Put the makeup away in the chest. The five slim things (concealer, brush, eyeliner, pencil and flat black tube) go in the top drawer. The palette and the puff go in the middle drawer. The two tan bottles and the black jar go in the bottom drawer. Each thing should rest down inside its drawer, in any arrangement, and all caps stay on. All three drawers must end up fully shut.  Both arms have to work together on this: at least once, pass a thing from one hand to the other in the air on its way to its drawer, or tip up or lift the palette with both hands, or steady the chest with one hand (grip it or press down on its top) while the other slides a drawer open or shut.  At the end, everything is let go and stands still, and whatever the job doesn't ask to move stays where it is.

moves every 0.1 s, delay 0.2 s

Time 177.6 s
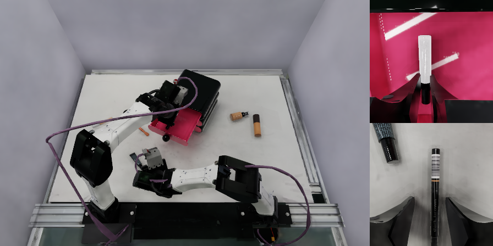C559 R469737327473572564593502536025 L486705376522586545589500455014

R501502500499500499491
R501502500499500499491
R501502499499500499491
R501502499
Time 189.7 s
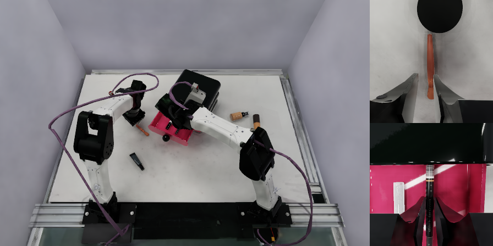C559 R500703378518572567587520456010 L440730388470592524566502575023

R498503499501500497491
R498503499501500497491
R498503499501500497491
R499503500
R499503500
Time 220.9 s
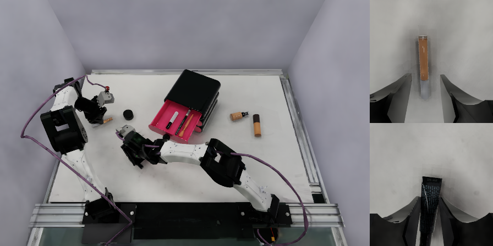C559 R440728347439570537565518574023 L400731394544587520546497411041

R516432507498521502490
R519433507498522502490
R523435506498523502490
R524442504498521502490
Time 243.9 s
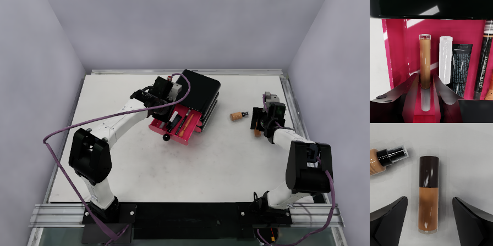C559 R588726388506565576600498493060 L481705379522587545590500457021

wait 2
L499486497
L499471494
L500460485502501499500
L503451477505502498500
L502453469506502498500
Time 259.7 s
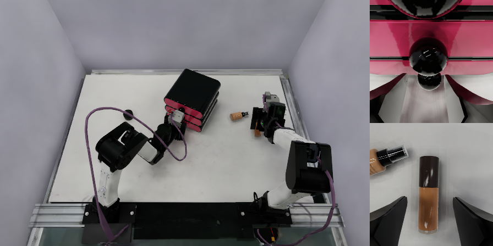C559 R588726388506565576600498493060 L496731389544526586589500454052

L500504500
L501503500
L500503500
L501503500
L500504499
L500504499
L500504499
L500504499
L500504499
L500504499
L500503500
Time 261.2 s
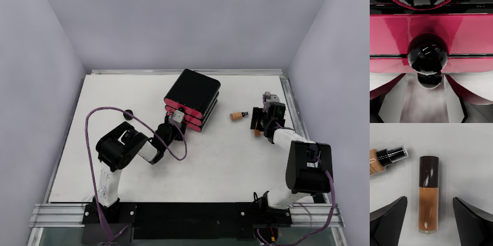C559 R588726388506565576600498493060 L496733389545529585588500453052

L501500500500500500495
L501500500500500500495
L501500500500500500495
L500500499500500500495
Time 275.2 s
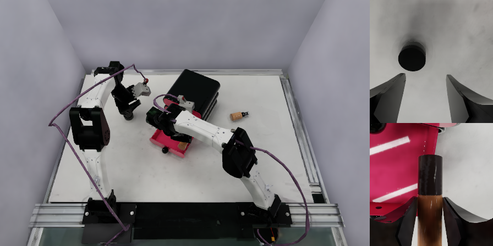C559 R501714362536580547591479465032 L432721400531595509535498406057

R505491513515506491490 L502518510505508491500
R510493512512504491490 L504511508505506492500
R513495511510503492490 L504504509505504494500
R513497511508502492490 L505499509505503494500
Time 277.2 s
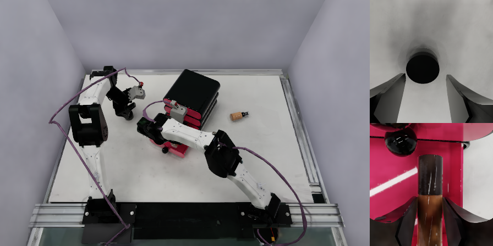C559 R496723370544567560587486453032 L430728402540592507526496404057

R515489502502500493490 L501496501
R515487503502500493490 L501496501
R515487503502500493490 L501496501
R515487502502500493490 L501496501
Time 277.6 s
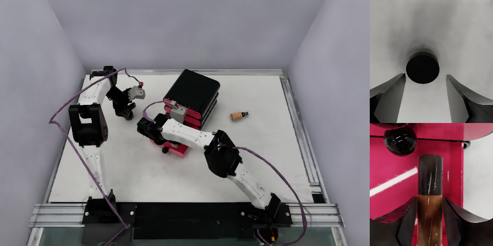C559 R496724370544567560587486453032 L431728402540591507526496404058

R515487502502500493490 L501496501
R515487503502500493490 L501496501
R515487502502500493490 L500496501
R515487502502500493490 L500496501
R515487502502500493490 L500496501
R515487503502500493490 L500497501
R515487503502500493490 L500496501
R514488502501500493490 L500497501
R514488501501500494490 L500496501
R514488501501500494490 L500497501
R513489501500500494490 L500497501
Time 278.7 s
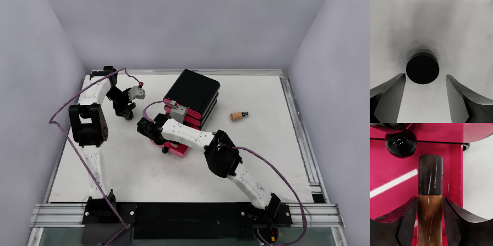C559 R496724370544566561587485453032 L431728402540591507526496404058

R513488501500500494490 L500497501
R513488501501500494490 L500497501
R512491501500500494490 L500496501
R512494501500500494490 L500497501
R511497501500500494490 L500497501
R511500501500500493490 L500497501
R511501501500500493490 L500497501
R511504501500500493490 L500497501
R511505500500500494490 L500497501
R511506500500500494490 L500497501
R510506501500500494490 L500497501
R508503502501500495490 L500497501
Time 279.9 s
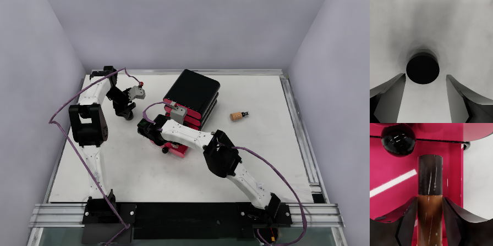C559 R497726370545565561587484453032 L431728402540591507526496404057

R508505502501500495490 L500497501
R509506501501500495490 L500497501
R510506501500500494490 L500497500
R510506501500500494490
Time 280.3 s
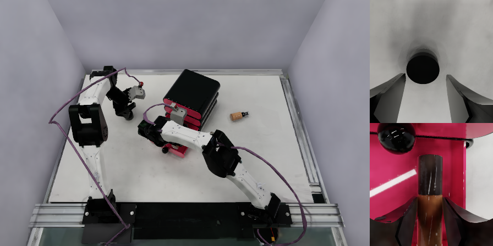C559 R497728370545565561587484453032 L431728402540591508526497404057

R509506501501500495490
R509505501501500495490
R509505501501500495490
R508504502501500495490
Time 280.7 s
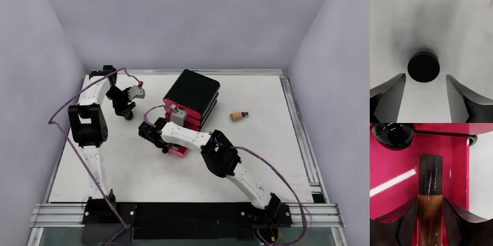C559 R497731370546565560587483453032 L431727402540591508526497403057

R509504502501500495490
R510504502501500495490
R510503502501500495490
R509501502501500496490
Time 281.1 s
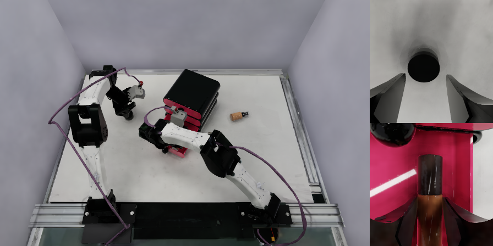C559 R497733370545565561587484453032 L431727402540591508526497403057

R508501501500500496490
R507501501500500497490
R500500500500500500490
hold
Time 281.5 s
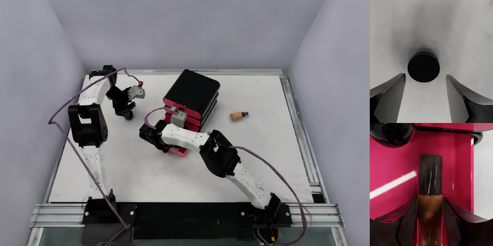C559 R497733370546564562587484453032 L431727402540591508526497403057

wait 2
R500500500500500500514 L500502500500500500513
R500500500500500500509 L500502500500500500513
R500500500500500500509 L500502500500500500509
R502500499
R504500498
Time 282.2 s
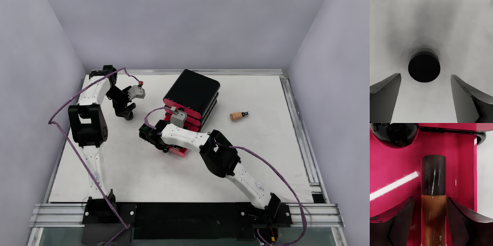C559 R496733371544564563587486452041 L431727402540591509526498403071

R504500498 L500502498
R503485496498500498500 L500502498
R503470494497499498500
R502470494497499498500
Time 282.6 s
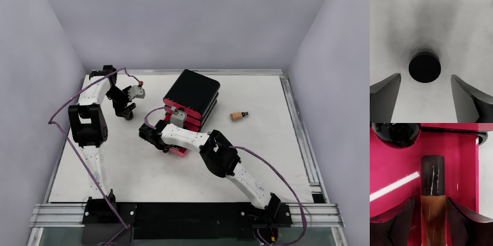C559 R496733371545564563587486453041 L431728402540591509526498403071

R508461493492497497500
R515456490487494496500
R518454490485493496500
R524447491481490497500
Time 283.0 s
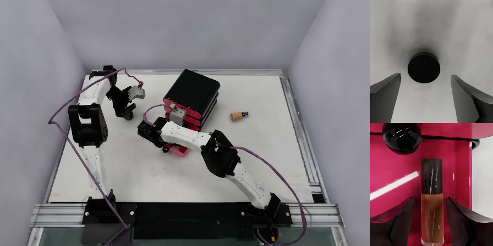C559 R496728370545565561587483454041 L431728402540591509526498403071

R529443493478489498500
R534445493476486498500
R535448492474484498500
R535455489474481498500
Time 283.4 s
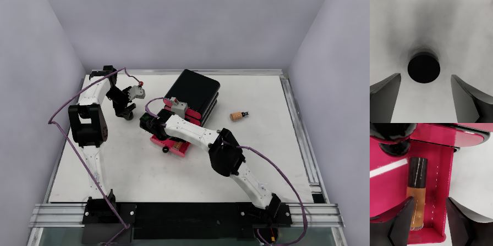C559 R501717369541574553590474466041 L431728402540591508526498403071

R532459487474479499500
R532464487474478500500
R531466488475477502500
R530469490476476503500
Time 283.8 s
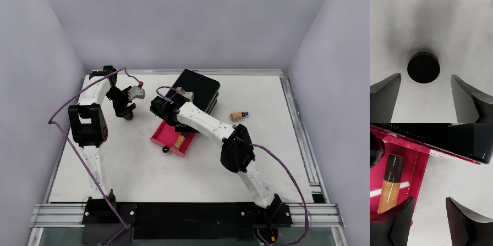C559 R511708368535585540594466490041 L431728402540591508526498403071

R529470491477476505500
R527473492478475506500
R526475493479475507500
R525477495480474509500
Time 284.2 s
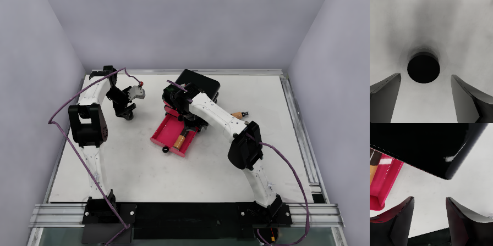C559 R518704368528591529594467511041 L431728402540591508526498403071

R524478496482473510500
R523479497483473512500
R522480498484473514500
R521483499485472515500
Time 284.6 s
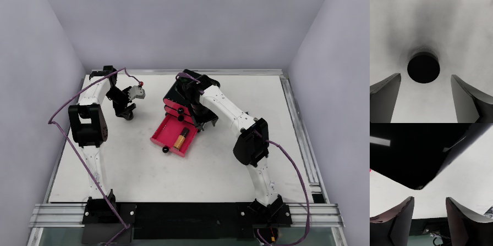C559 R527703370517597515589478539041 L431728402540591508526498403071

R520486501486472516500
R519487503488472517500
R518489504489472518500
R517491507491472520500
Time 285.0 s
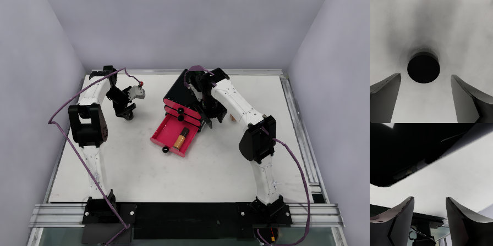C559 R533703372507600506582491557041 L431728402540591508526498403071

R516493509492472521500
R515496511493473523500
R514499513494473524500
R513505514495473524500
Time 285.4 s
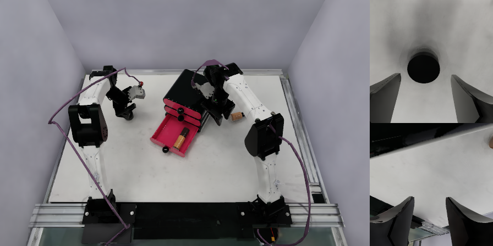C559 R541702377490599498565508575041 L431728402540591508526498403071

R512509515496474525500
R512510515499475526500
R511508516501475528500
R511506518504476529500
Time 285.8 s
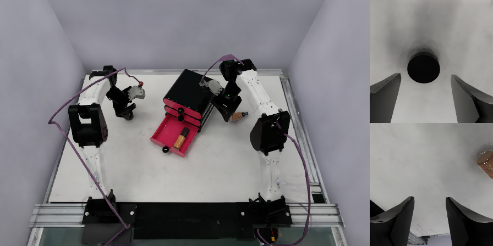C559 R548706382476597492548519585041 L431728402540591508526498403071

R510507520506477529500
R510507520508479529500
R509506520510480530500
R510505520512482530500
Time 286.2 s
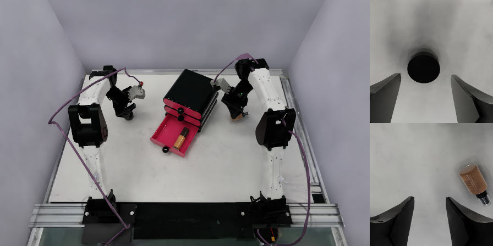C559 R556711390457590490525522594041 L431728402540591509526498403071

R510504522514483531500
R511505522516485530500
R510505521517487529500
R504501514514490524500
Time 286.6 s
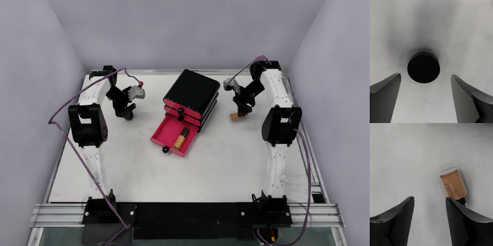C559 R563716396443582492509516598041 L431728402540591509526498403071

R498502511512493520500
R493505508509495516500
R491509505506496515500
R493508505505498513500
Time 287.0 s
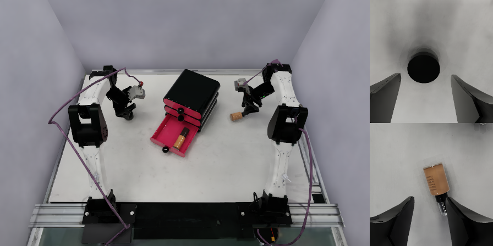C559 R567720399433574495499506600041 L431728402540591509526498403071

R494506505505499512500
R496506504503500511500
R497504504503500511500
R497502504503500511500
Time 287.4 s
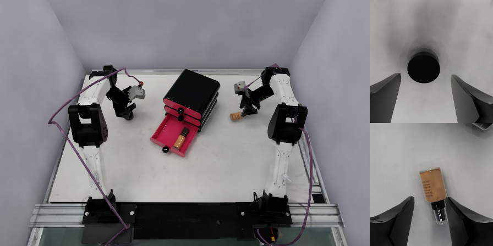C559 R567723400431572496497503600041 L431728402540591509526498403071

R496504503502500511500
R495503501501500511500
R494501500501501510500
R494498499500501510500
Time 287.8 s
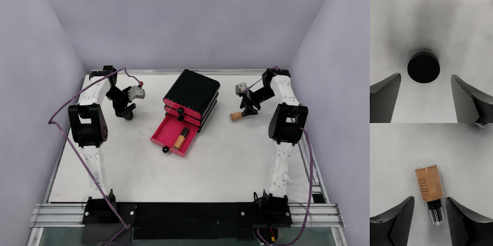C559 R567726401430571497495499600041 L431728402540591509526498403071

R495495499500501509500
R495491501501501509500
R495491501501502509500
R495491501501502509500
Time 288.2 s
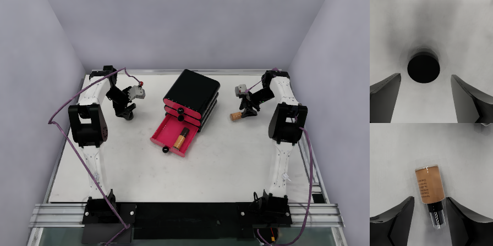C559 R567727401429571497495500600041 L431728402540591509526498403071

R495491501501502509500
R495491500500502509500
R495491499500502509500
R495491499500502509500
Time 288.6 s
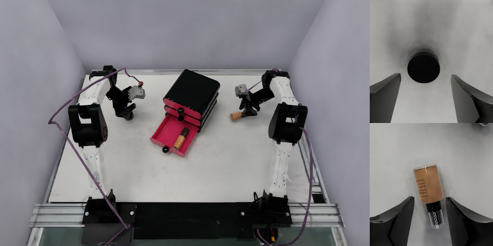C559 R567727401429571497495499600041 L431728402540591509526498403071

R495491499500502509500
R495491499500502509500
R495491499500502509500
R495491499500501508500
R495492499499501506500
R494493498499500505500
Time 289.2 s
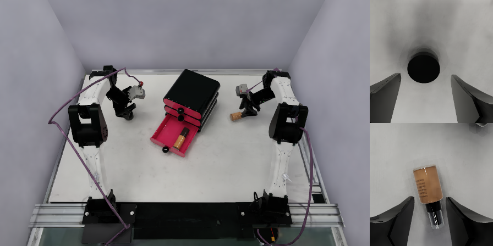C559 R567726402426568499497498600041 L431728402540591509526498403071

R495494498499500504500
R495495498499500503500
R496496498
R496496498
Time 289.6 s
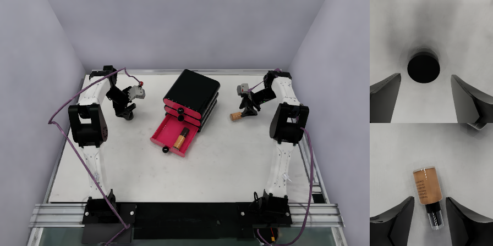C559 R567726402425566499497498600041 L431728402540591509526498403071

R496496498
R496496498
R496496498
R497496498
R498497499
R498497500
R499498501
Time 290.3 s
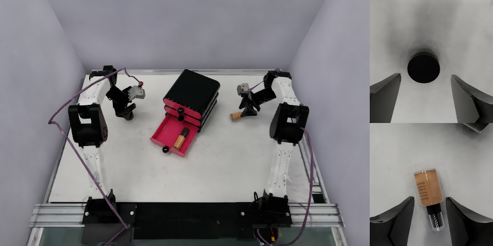C559 R566725401424565498497499600041 L431728402540591509526498403071

R499498501
R500498502501500500519
R500498502501500500519
R500498502501500500514
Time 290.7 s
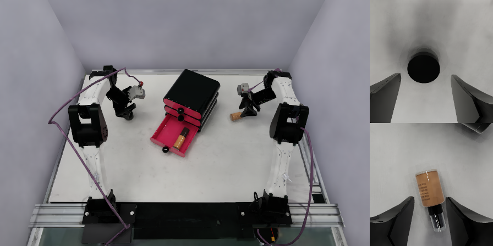C559 R566725401424565498497500600052 L431728402540591509526498403071

R500498502
R499498502
R500498502
R500498502
R500507502
R500514502501499500500
R500518502
R500521503
